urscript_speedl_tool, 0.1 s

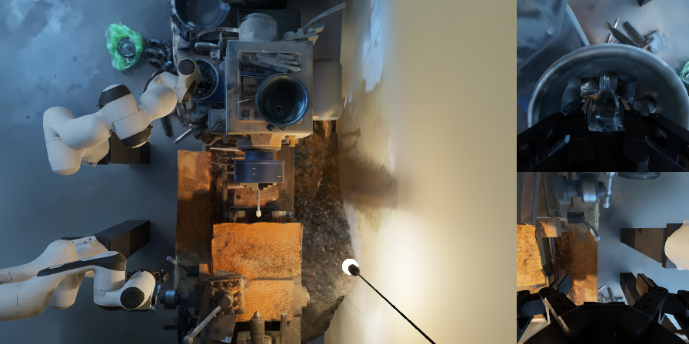R -370 1672 -392, -5 100 1, -100 -5 2, 85. L -238 2064 417, 0 100 0, -89 0 47, 36. Camera 1981, 3 100 0, 100 -3 0

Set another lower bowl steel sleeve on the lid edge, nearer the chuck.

speedl(in_tool([0.000, 0.000, 0.000, 0.00, 0.00, 0.00]), a=5) # right
rq_move(0) # right
speedl(in_tool([0.000, 0.000, 0.000, 0.00, 0.00, 0.00]), a=5) # left
rq_move(159) # left
